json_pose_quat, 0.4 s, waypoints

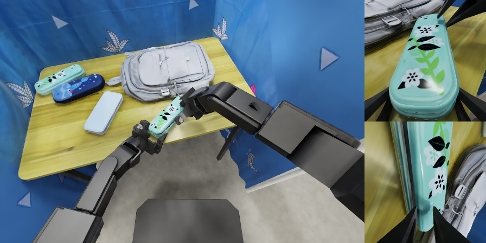R 596 24 61, 39 46 -80, 52 60 60, 23. L 514 131 12, 77 -49 -40, -54 -84 -1, 78. Base. Camera 217 24 599, 50 1 -87, 1 -100 -1
{"right": {"position": [0.596, 0.024, 0.061], "rotation": [0.108, 0.329, 0.889, 0.300], "gripper": 0.023}, "left": {"position": [0.514, 0.131, 0.012], "rotation": [0.151, 0.802, -0.239, 0.526], "gripper": 0.078}, "base": [0.000, 0.000, 0.000]}

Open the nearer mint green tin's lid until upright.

{"right": {"position": [0.607, 0.040, 0.072], "rotation": [0.061, 0.337, 0.921, 0.184], "gripper": 0.022}, "left": {"position": [0.510, 0.127, 0.011], "rotation": [0.161, 0.802, -0.248, 0.519], "gripper": 0.038}, "base": [0.000, 0.000, -0.003]}
